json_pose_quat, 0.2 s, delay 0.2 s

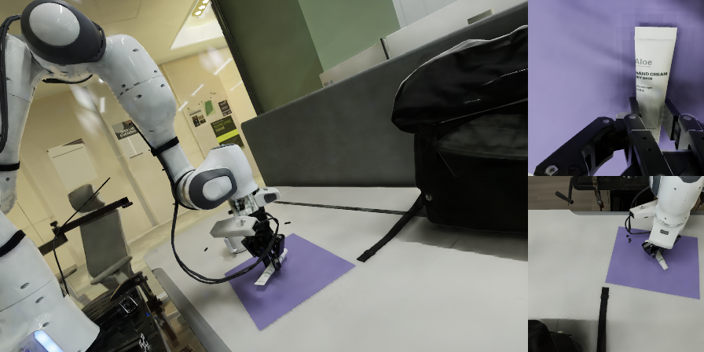R 471 -18 25, -2 2 -100, -37 93 3, 26. Camera 179 -702 403, 47 86 -19, 77 -51 -39
{"arm": {"position": [0.471, -0.018, 0.025], "rotation": [0.008, 0.186, -0.982, -0.011], "gripper": 0.026}}

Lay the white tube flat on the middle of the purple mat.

{"arm": {"position": [0.486, -0.023, 0.017], "rotation": [-0.001, 0.186, -0.982, -0.002], "gripper": 0.000}}
